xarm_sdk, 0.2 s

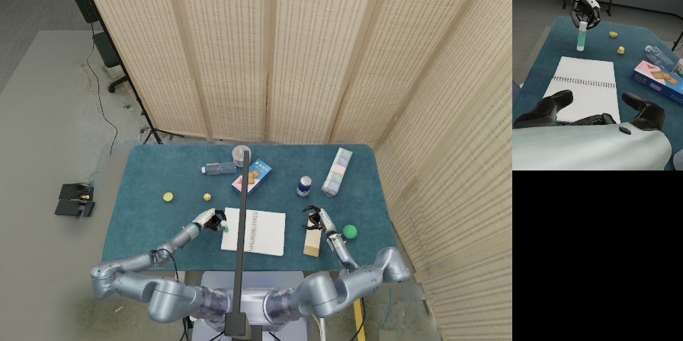R 360 -236 180, 12 95 -29, 98 -8 16, 57, tips -5 95 119, -22 142 133, -26 79 87, -42 74 79, -59 69 77. L 345 116 138, -15 -83 -53, 99 -17 -2, 23, tips 2 92 116, 21 117 144, 30 69 105, 44 68 91, 58 62 77. Camera -109 -31 1384, 51 1 -86, 1 -100 0
right.set_servo_cartesian([360.3, -235.6, 180.1, 151.6, -70.8, 112.6])
right.set_gripper_position(492)
right.move_thumb(-5.4, 94.8, 119.3)
right.move_index(-22.0, 141.9, 132.7)
right.move_middle(-26.0, 78.7, 86.7)
right.move_ring(-41.6, 74.4, 78.7)
right.move_little(-58.8, 68.8, 77.5)
left.set_servo_cartesian([344.7, 115.8, 137.6, -177.4, 58.1, 82.5])
left.set_gripper_position(190)
left.move_thumb(1.9, 92.5, 115.8)
left.move_index(21.0, 117.2, 143.9)
left.move_middle(29.7, 69.0, 105.3)
left.move_ring(44.0, 68.1, 91.0)
left.move_little(58.0, 62.0, 76.5)

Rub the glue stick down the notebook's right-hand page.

right.set_servo_cartesian([366.1, -219.2, 175.0, 154.3, -77.0, 110.5])
right.set_gripper_position(475)
right.move_index(-22.0, 142.0, 132.7)
left.set_servo_cartesian([352.5, 102.8, 144.5, -169.6, 66.2, 93.6])
left.set_gripper_position(0)
left.move_thumb(2.0, 92.4, 115.9)
left.move_index(21.0, 116.7, 143.8)
